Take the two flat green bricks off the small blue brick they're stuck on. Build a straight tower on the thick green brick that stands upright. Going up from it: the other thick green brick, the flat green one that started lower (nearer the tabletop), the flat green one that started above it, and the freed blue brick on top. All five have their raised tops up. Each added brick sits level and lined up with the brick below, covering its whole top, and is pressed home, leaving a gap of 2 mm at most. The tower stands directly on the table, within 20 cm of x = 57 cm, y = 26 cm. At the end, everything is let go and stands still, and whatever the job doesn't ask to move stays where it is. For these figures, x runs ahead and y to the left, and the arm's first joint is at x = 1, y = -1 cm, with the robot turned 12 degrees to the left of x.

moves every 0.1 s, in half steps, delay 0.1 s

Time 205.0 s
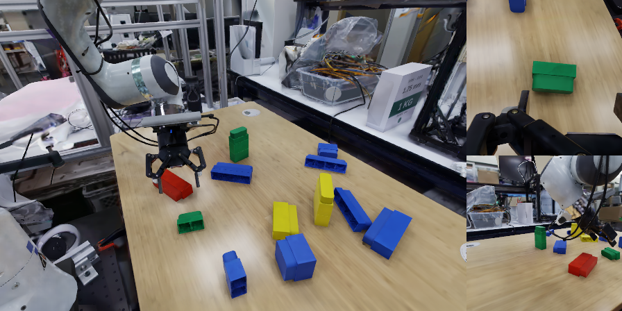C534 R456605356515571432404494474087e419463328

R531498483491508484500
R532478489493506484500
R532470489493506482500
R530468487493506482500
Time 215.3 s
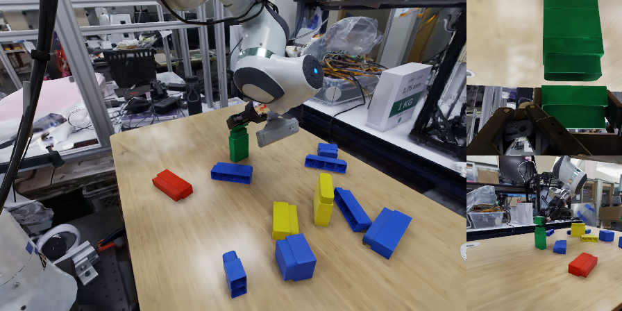C534 R493586424455562564418499443063e441475329

R500516496
R500512500
R500510502
R500508502
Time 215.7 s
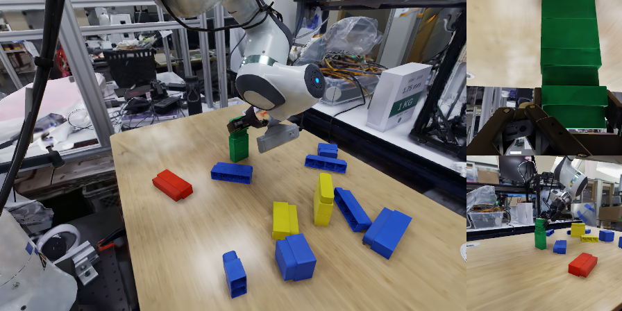C534 R493588423454561565418499443063e442476329

R502510502
R502512502
R502514502
R502518502
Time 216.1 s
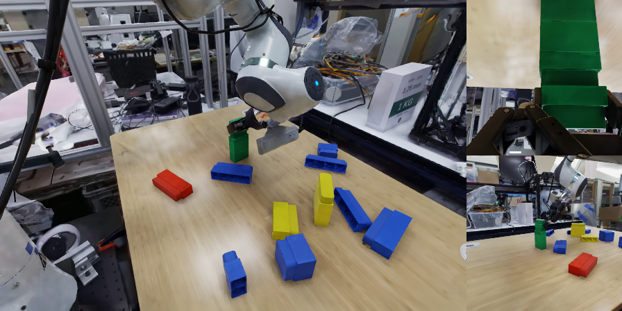C534 R493590423454560565418499443063e443477329

R504514502
R504512502
R504510500
R504508500
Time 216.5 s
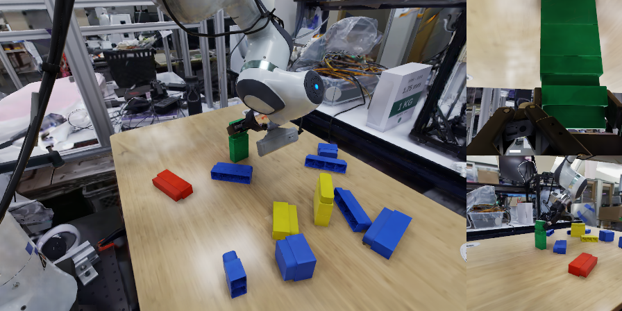C534 R493591423453560565418499442063e444477329

R504504500
R504504502
R504504502
R504502502
R502502500
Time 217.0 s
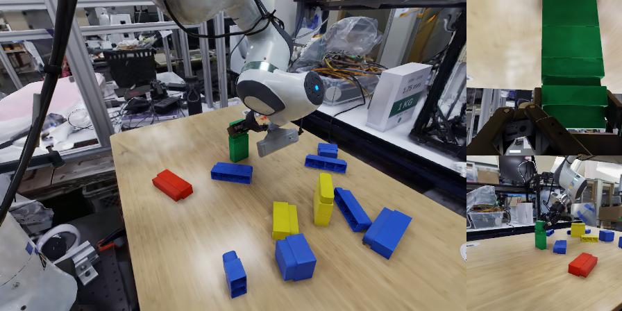C534 R493591423454560565418499443063e444478329

hold
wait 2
R500506498
R500510500
R498516500
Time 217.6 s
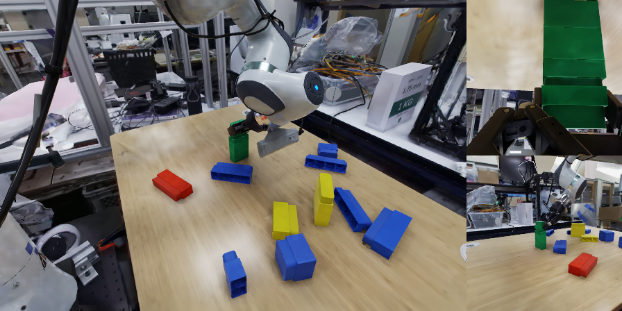C534 R493592423454560565418499443063e444478329

R498518500
R500516500
R500516498
R500512498
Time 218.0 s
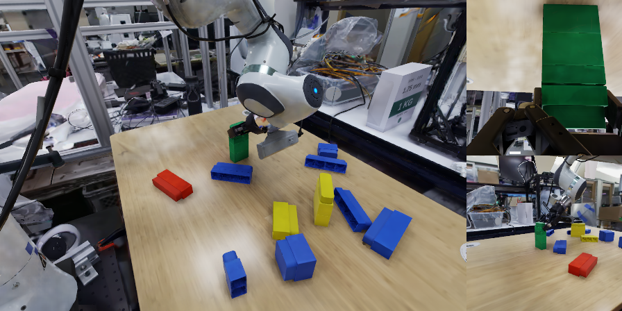C534 R493593423454561565418499443063e445478330

R500508500
R500508500
R500508500
R500508500
R500508500
R500508500
R500508498
R500508498
R500508498
R500508498
R500508498
R500508498
R500504498498500500524
R500500500498500500524
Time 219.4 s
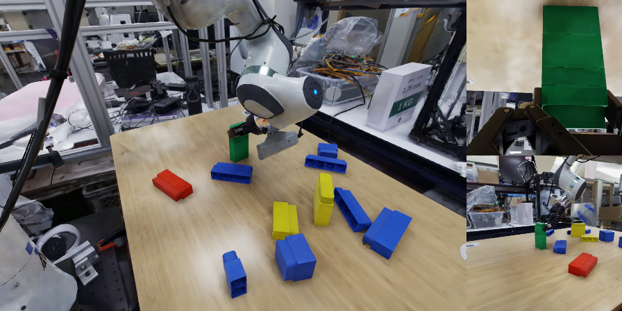C534 R493594423454560565418499443063e445479330

R500500500498500500524
R500498500500500500518
R506468492500500500510
R513440484
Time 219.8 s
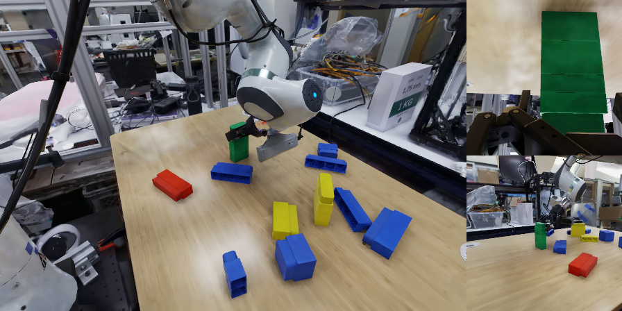C534 R493596423454561565418499443087e445479329

R523398455
R526362427
R516366389484502495500
R506384364470506487500
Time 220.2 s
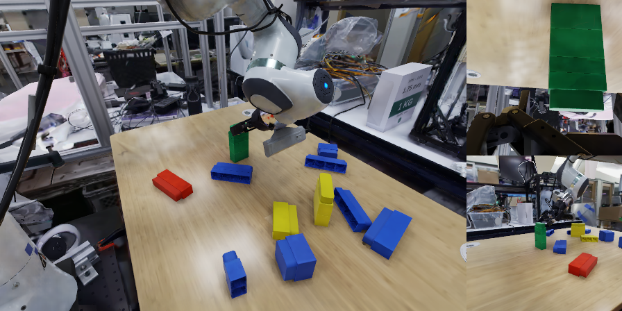C534 R500584417456561566418502443087e442475326

R483424352453510477500
R461452349443512474500
R451482351437514470475
R447498352437516468475
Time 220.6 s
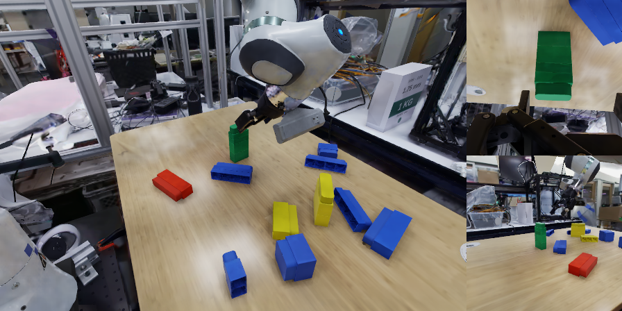C534 R503578397467580551416501445085e430465319

R447508354437518466477
R449514352437520466487
R451516351437520466500
R453516353437520466500
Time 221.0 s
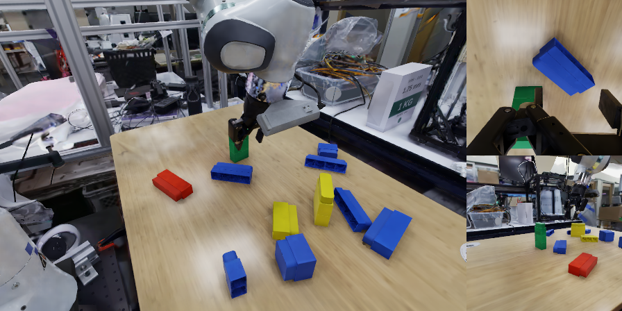C534 R500582380483595527414499449062e419460315

R455516355439520466500
R457516357439522466500
R459516359441522466500
R462516361441520466500
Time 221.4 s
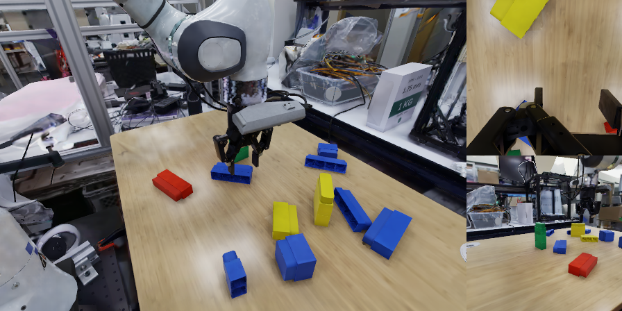C534 R496588358500600491411496455062e411457312

R465516359441520466500
R469516359439520466500
R471516357437522466500
R475516357435522466500
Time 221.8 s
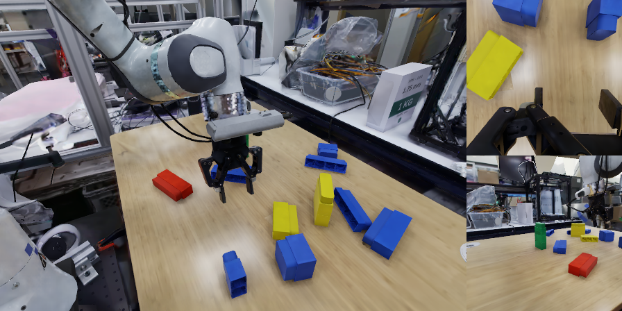C534 R492593341511593464408496460062e409457312

R482520373441520470500
R486522386447518472500
R495526412463514477500
R502526432475510481500
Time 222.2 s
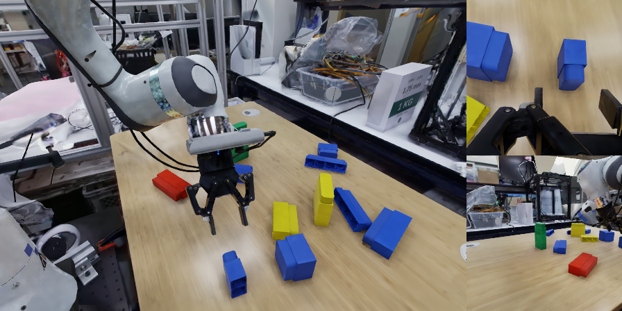C534 R488599322518576437406495467062e415458315

R507512454485508484500
R507498466492508486500
R509484476494508486500
R511478480496506486500
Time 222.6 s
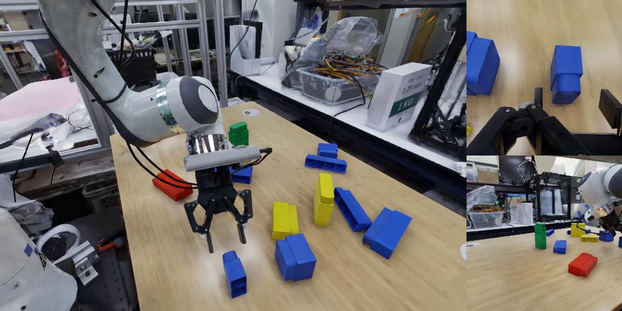C534 R488604319518573434405495469062e420460316

R511476482496506486500
R511476482496506486500
R509478484496504488500
R508480490498504492500
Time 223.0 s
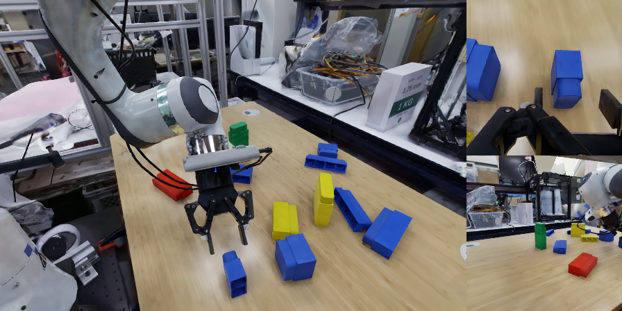C534 R489603317520571432405498470062e419460316

R504486494
R500492496
R498496498
R496500498
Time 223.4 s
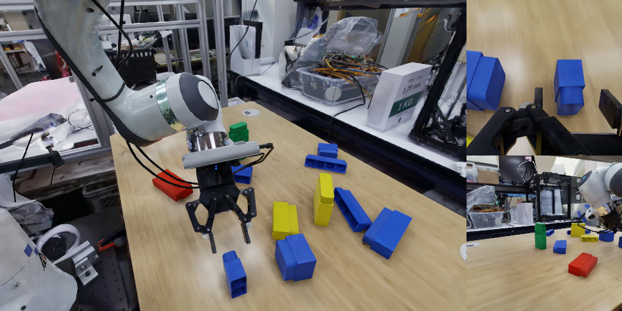C534 R490600317521570432404500471062e418459316

R494504498
R494504498
R494504500
R496502500
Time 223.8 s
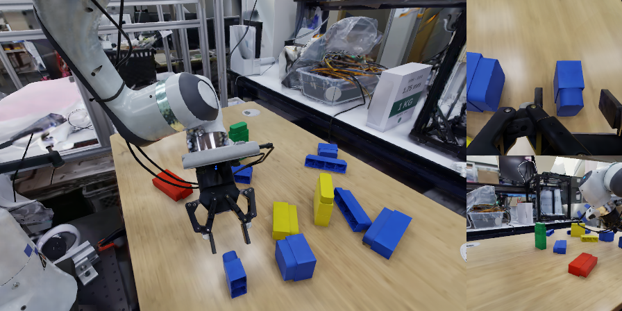C534 R489601316520570432404500472062e418459316

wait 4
R500510498500498500500
R500520492
R503532484500494500500
R507544478502494500500
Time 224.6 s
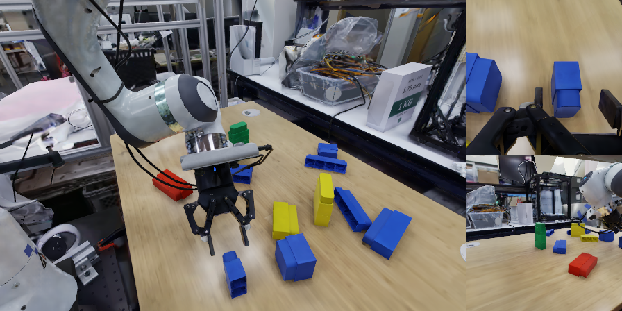C534 R489601315521570431404500471062e419460316

R511552474502494500500
R513556470
R513552472
R513550476
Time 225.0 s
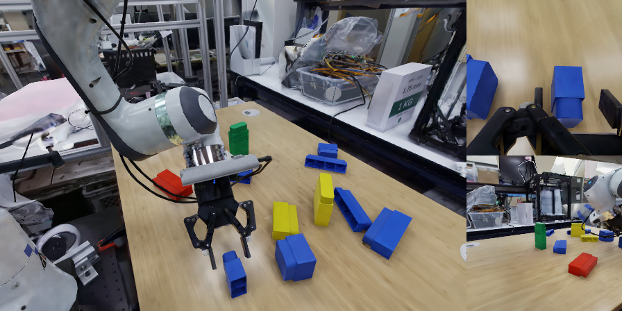C534 R490606311523570432405500468062e421460316

R513544482
R514538486
R514532492
R514526496
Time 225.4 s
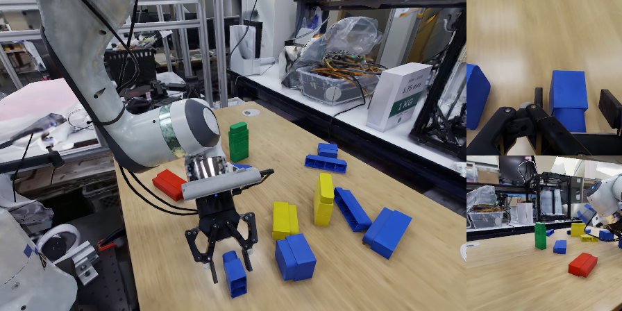C534 R490610307523570432405499468062e425462316

R514522500
R514520502
R514518504
R514518504
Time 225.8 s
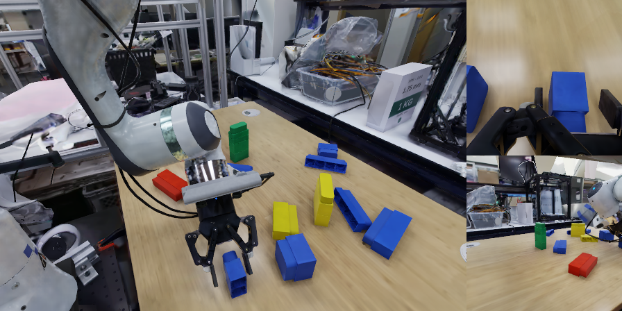C534 R490611307523570432405499468062e426462316

R512516502
R508512502
R504508502
R502502504
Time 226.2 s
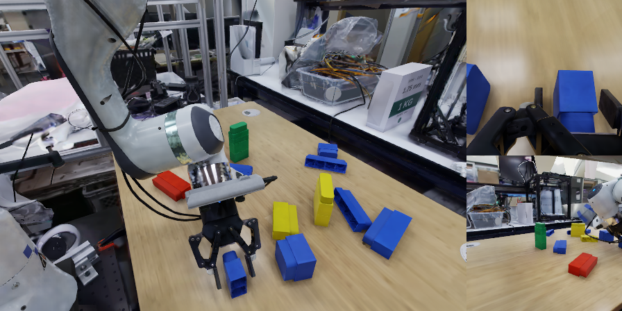C534 R492613307522570433405500468062e428463316

hold
R500496502
R498496502
R498496502
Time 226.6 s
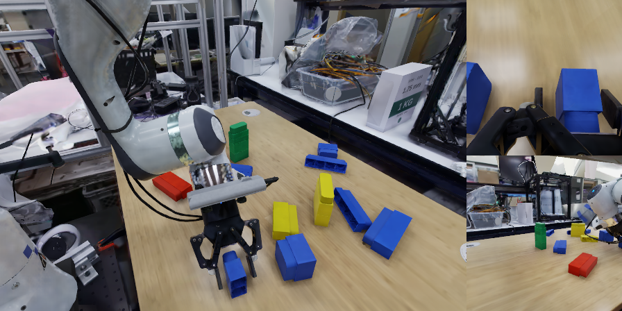C534 R492613307522571433405500468062e429464316

R498496500
R498496500
R498496498
R498496498
R498496498
R498496498500500500460
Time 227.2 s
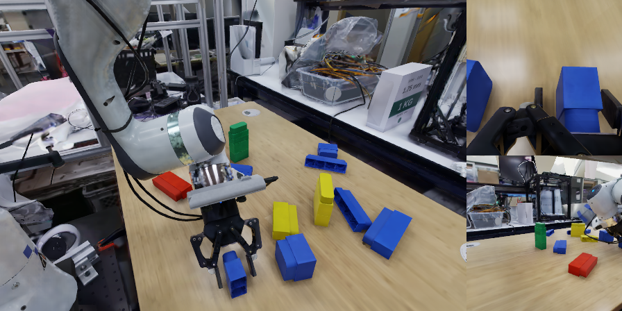C534 R492613307523571433405500468062e429464316

R498496498500500500460
R498496498500500500460
R498496498500500500460
R498496498500500500460
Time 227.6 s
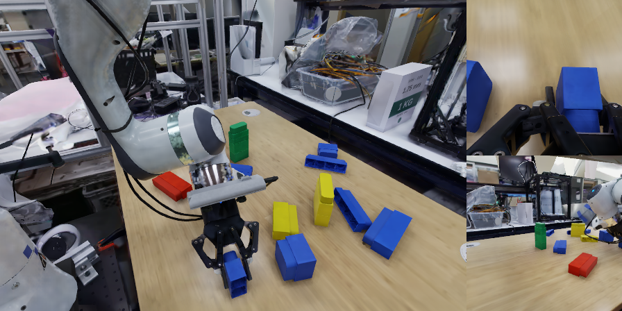C534 R492613307523571433405500468037e429464316

R496496498500500500468
R496498498500500500468
R496498498500500502468
R496500498
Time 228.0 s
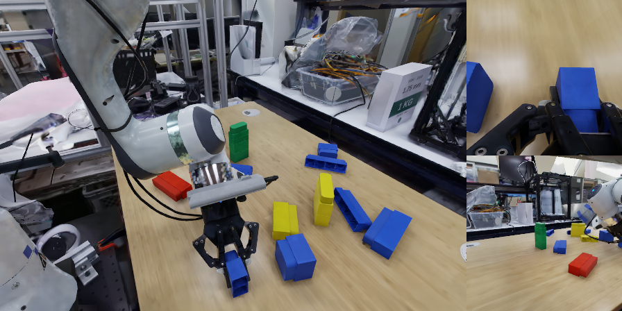C534 R492613307523571433405500468032e429464316

hold
hold
hold
R500474502
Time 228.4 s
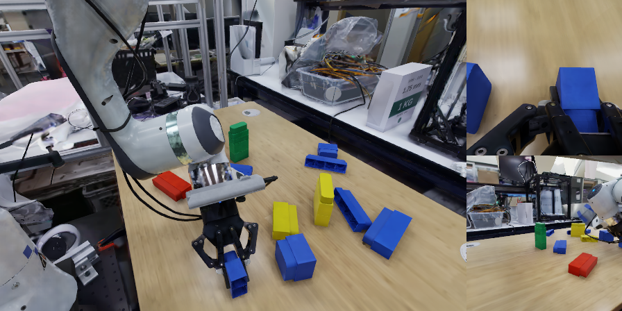C534 R492613307523571433405500468032e428463316

R500448502
R507410520504500494490
R511378536506502488490
R518366559517506473490
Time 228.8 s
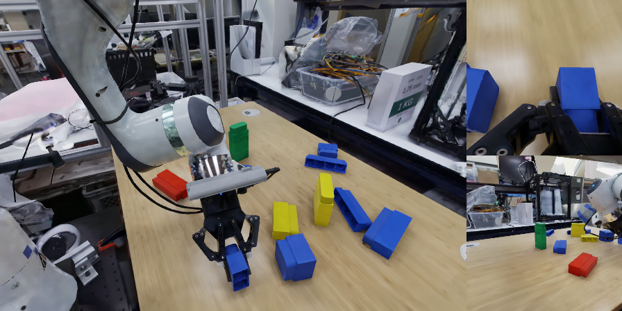C534 R494604310524572434405503469032e420460314

R521364577527510463490
R521374593535512457490
R521386607540516453490
R520414617546518452490
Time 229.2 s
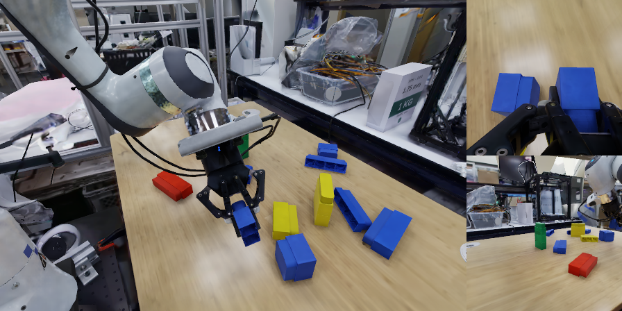C534 R498587320534574442406523475032e406456310

R518438625551520454490
R516468628555522458490
R516488632557522462490
R518500635559522466490
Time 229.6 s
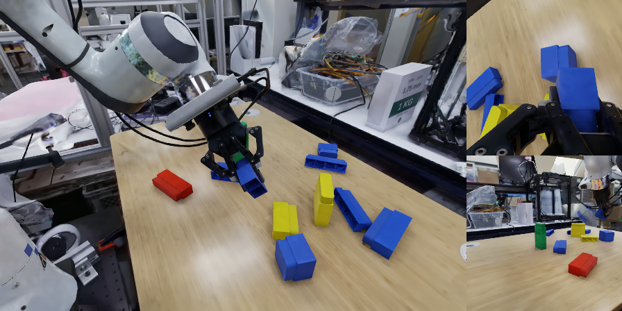C534 R502576338548577457413549492032e396455307

R522504637559522468490
R523504643561522472490
R523508647561522476490
R519512651563522482490
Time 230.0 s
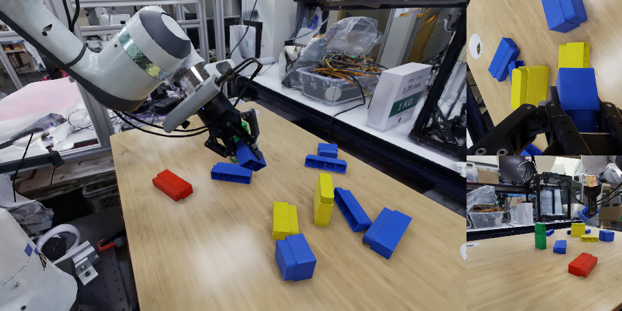C534 R503575359559578478425562521032e396455309

R517514656566522486490
R513516656568520490490
R509516658568520494490
R505518656568520500490
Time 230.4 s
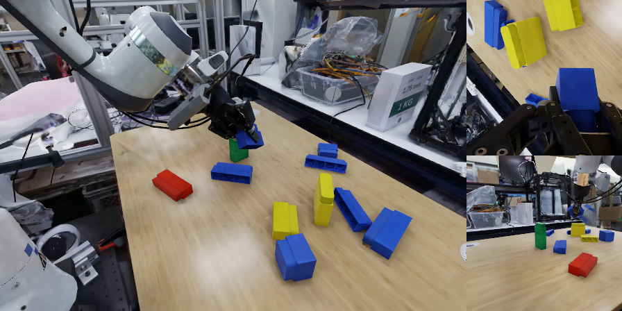C534 R503574379564577498433557548032e401456312

R501518658568520504490
R495514658568520510490
R491512658568520514490
R487504655567520518490
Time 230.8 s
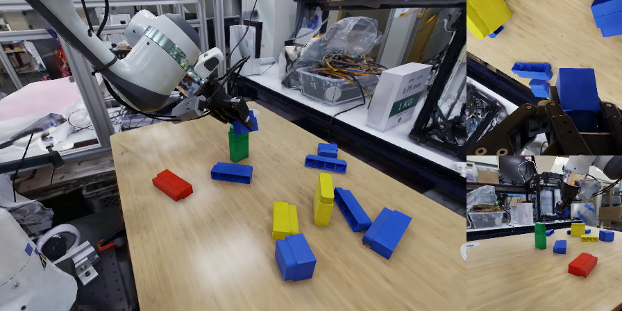C534 R500574396564575516438539568032e407457315

R485500651567518522490
R486506633555514522490
R490516614545512521490
R499540582529508515490
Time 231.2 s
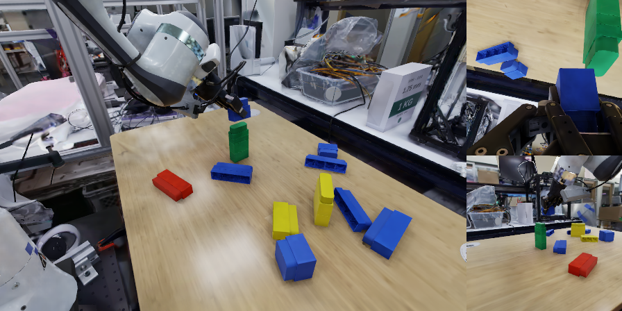C534 R496572414560573533442511581032e412459318

R504558556518504511490
R507554538510502508490
R509540530506502506490
R511526528
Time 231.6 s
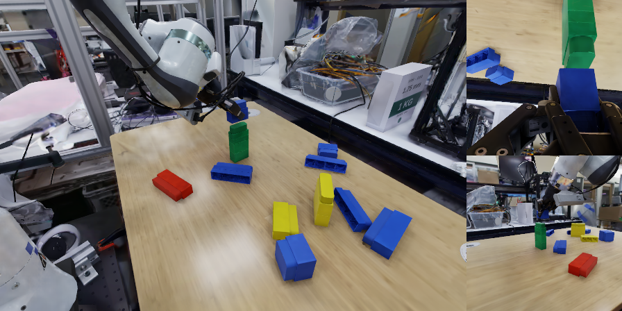C534 R495577420558572538444502583032e418461321

R511514526
R509512524
R509512522
R507514520
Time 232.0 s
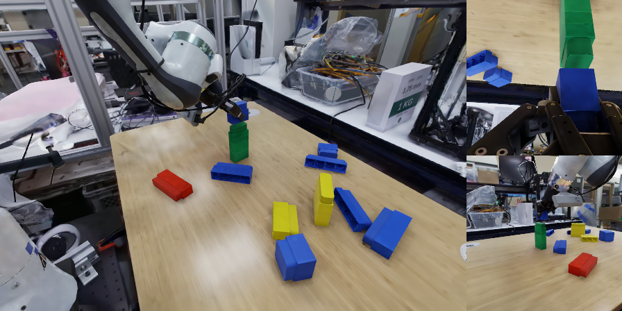C534 R495577421557572539444500583032e419461322

R508512512
R506508506
R506504500
R504498496
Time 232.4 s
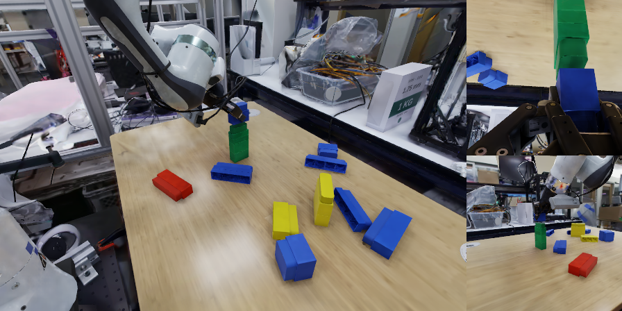C534 R496580424557572539444499583032e422463324

R502496496
R500496496
R498496496
R498496496
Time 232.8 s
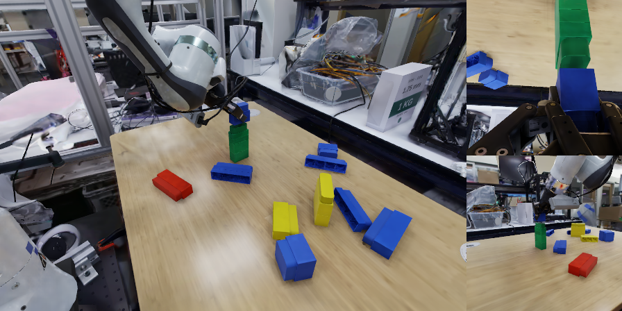C534 R497579423557572539444499583032e422463324

R498496496
R498496496
R498496496
R498496496
R496502496502498500490
R492510498
R492514498
R492518500
R494520500
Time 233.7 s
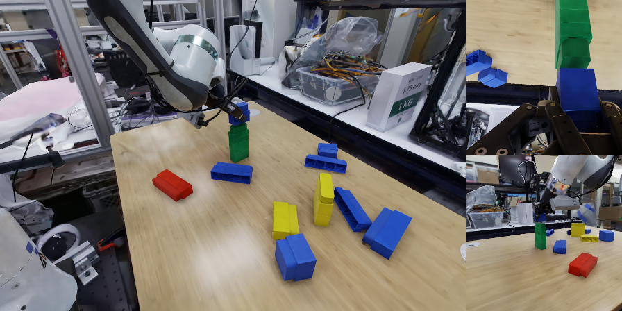C534 R496580423557571540443499582032e422463324

R494522500
R496524500
R496526500
R496528500
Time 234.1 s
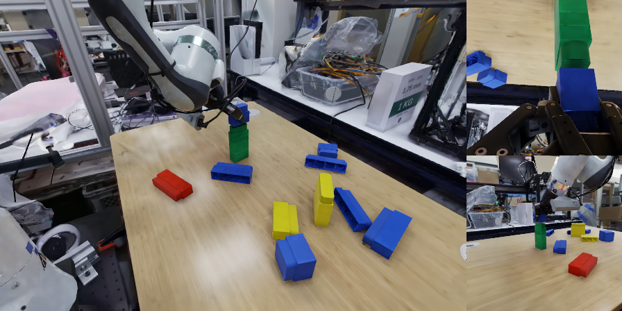C534 R496581423557571541443499582032e422463324

R496528502
R496530502
R496532504
R496526504
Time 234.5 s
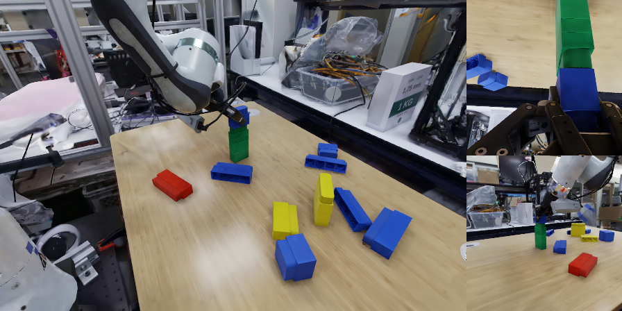C534 R496583422557571540443499582032e423463325

R496522506
R496518508
R498516508
R498516508
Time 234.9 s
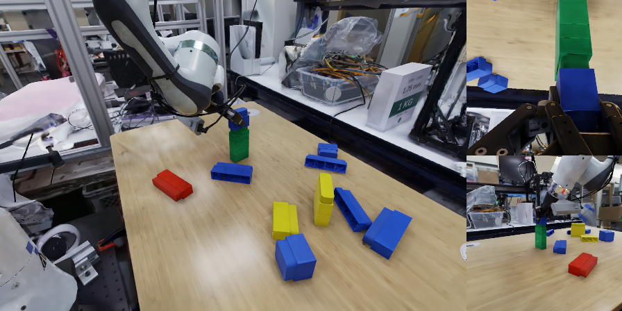C534 R496584422557571540443499582032e424464325

R498516508
R498514508
R500508508
R502502506
R502498504
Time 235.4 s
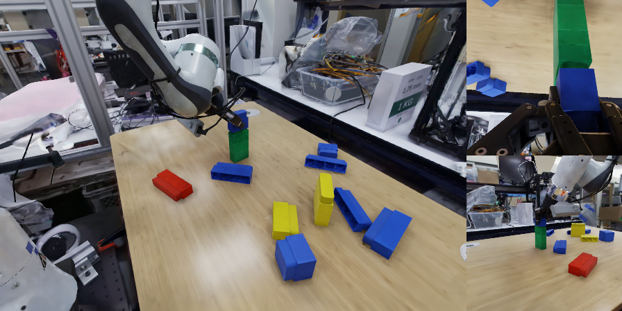C534 R495586423557572540443499582032e425465326

R502496500
hold
hold
hold
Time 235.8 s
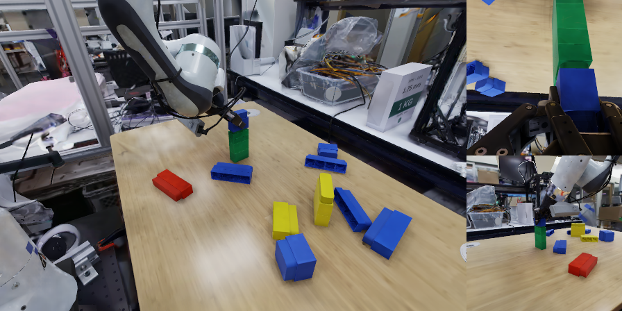C534 R496586423557572540444498583032e425465326

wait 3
R498504498
R498508498
R498514498
R498518498
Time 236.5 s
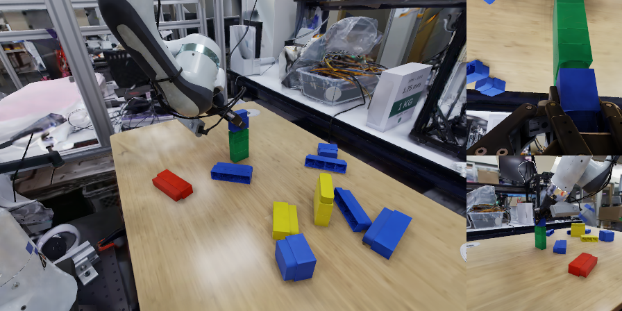C534 R496586423557572540443499582032e425465326

R498520500
R500520500
R500518500
R500516502
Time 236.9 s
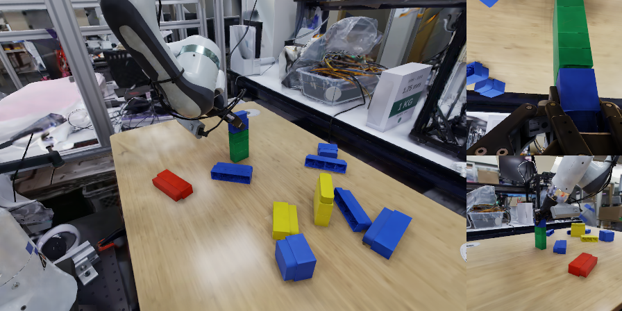C534 R495587423557572541443499582032e426465326

R500512502
R500510502
R500510500
R500510500
R500510500
R500510500
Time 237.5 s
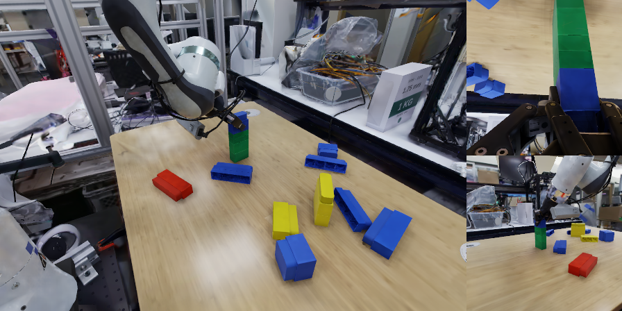C534 R495587423557572541443498582032e426465326

R500510500
R500510500
R500510500
R500510500
R500510500
R498504500500500502531
R498500498500500502531
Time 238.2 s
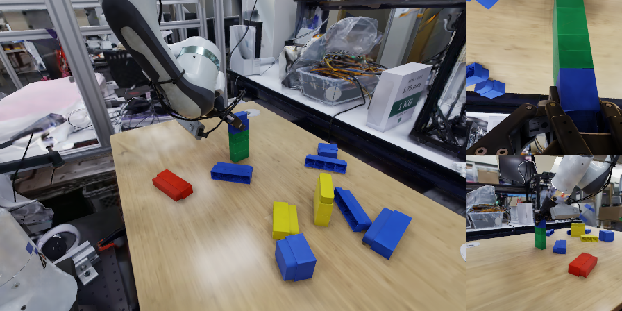C534 R495587423557571541443498582032e426465327

R498500498500500502531
R498496500500500500525
R494470496500500500516
R490446494502500498507
